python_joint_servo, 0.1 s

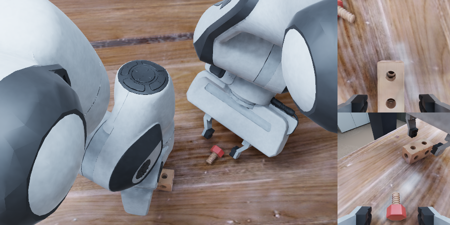R joints 10 34 -4 -120 37 123 -111, 472 -137 39, -40 43 -81, 74 68 -1, 51. L joints -23 27 -5 -137 9 163 114, 424 4 38, 0 1 -100, -96 28 0, 58. Camera -19 16 893, 55 -6 -83, -11 -99 0
right.servo_j([0.168, 0.596, -0.075, -2.092, 0.644, 2.153, -1.938])
right.gripper.move(0.051)
left.servo_j([-0.408, 0.472, -0.090, -2.387, 0.162, 2.848, 1.989])
left.gripper.move(0.058)

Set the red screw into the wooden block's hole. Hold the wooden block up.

right.servo_j([0.177, 0.625, -0.065, -2.095, 0.659, 2.204, -1.949])
right.gripper.move(0.052)
left.servo_j([-0.421, 0.520, -0.078, -2.365, 0.166, 2.878, 1.975])
left.gripper.move(0.060)
